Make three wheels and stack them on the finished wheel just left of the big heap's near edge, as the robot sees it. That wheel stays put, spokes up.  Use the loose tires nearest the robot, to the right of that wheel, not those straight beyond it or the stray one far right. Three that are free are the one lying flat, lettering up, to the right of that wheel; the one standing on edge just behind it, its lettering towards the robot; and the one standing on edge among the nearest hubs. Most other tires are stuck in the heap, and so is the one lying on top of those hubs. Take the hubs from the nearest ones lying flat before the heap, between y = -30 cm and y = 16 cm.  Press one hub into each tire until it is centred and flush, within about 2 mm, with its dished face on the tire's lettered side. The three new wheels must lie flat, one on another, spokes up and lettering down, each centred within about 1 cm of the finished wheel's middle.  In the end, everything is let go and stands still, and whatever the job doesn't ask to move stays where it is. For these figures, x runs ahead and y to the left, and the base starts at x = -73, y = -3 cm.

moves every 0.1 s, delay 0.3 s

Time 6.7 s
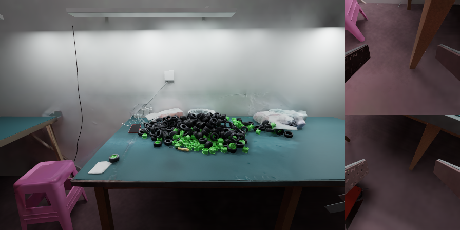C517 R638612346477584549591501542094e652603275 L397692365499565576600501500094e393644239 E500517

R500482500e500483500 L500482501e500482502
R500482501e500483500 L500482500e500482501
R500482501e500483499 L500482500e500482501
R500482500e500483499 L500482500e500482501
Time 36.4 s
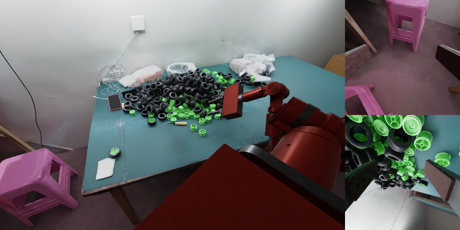C542 R550630405439567543468529410066e599627325 L340686260448565555573501568094e422638164 E458542

R496513506496505504500
R497510503498501502500
R498506502
R499503501
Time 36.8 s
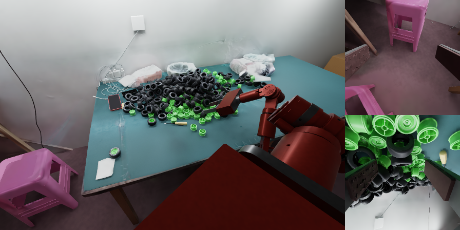C542 R549635410438565544443502418066e591629326 L340686260448565555573501568094e422638164 E458542

hold
hold
hold
R500503501
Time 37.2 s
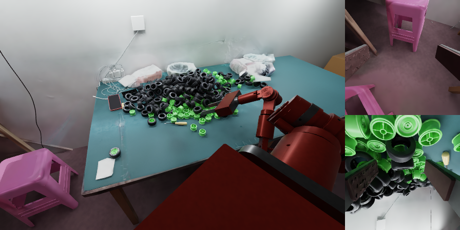C542 R549637411438565544443500418066e590630326 L340686260448565555573501568094e422638164 E458542

R499506501500501500500
R498510501
R498513502
R497513502
R496511502
R497508502
